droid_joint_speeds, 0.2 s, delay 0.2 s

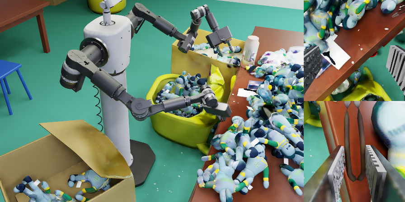R joints -25 80 38 -54 62 69 -45, 724 -103 706, 33 43 -84, 93 -31 21, 20. L joints -149 -82 132 -103 -33 101 -8, 666 217 955, 58 -28 -77, -67 -71 -24, 66. Camera 824 -1538 1767, -28 78 -56, 94 34 0

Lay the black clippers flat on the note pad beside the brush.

[0.05, 0.11, -0.04, 0.01, -0.06, -0.25, -0.47, 0.79, 0.00, 0.00, 0.00, 0.00, 0.00, 0.00, 0.00, 0.17]
